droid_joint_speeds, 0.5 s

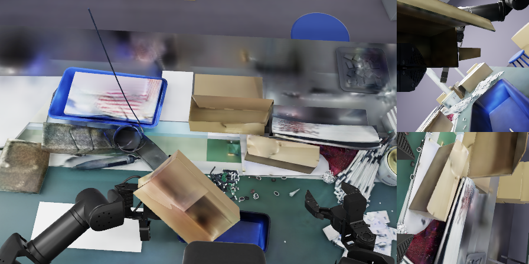R joints 28 -11 -34 -155 -5 67 43, 377 -343 172, 79 21 -58, 28 -96 3, 108. L joints -5 61 -25 -125 -93 -33 35, 280 17 210, 1 -100 -1, 69 1 -72, 3. Camera 41 44 1284, 41 1 -91, 5 -100 1

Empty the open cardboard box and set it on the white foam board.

[0.00, 0.00, 0.00, 0.00, 0.00, 0.00, 0.00, 0.00, -0.01, 0.38, 0.10, 0.11, 0.82, -0.39, -0.30, 1.00]
